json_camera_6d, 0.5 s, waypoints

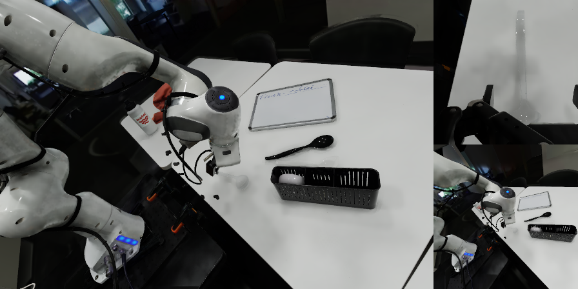R 22 63 739, 3 47 88, 59 -72 36, 89. Camera 647, -42 -65 -63
{"arm": {"position": [0.022, 0.063, 0.739], "rotation": [-0.808, -0.509, 0.296, 0.588, -0.723, 0.363], "gripper": 0.089}}

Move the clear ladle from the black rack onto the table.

{"arm": {"position": [0.025, 0.064, 0.739], "rotation": [-0.809, -0.506, 0.298, 0.586, -0.725, 0.362], "gripper": 0.089}}
